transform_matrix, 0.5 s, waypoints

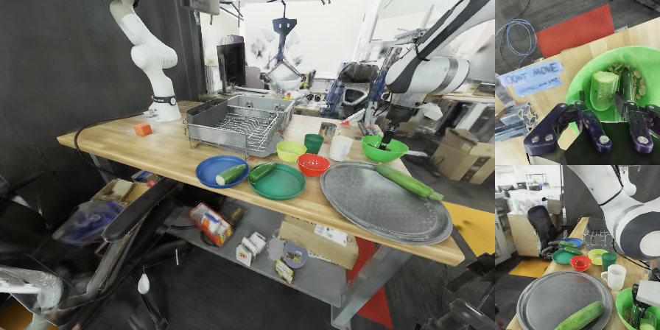R 576 -315 46, -1 0 -100, -37 93 0, 49. Camera 263 485 359, 74 -39 -54, -45 -89 2
matrix: -0.930 -0.368 -0.007 0.576 -0.368 0.930 -0.001 -0.315 0.007 0.002 -1.000 0.046; gripper: 0.049

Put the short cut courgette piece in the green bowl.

matrix: -0.929 -0.369 -0.008 0.575 -0.369 0.929 -0.001 -0.314 0.008 0.002 -1.000 0.093; gripper: 0.048
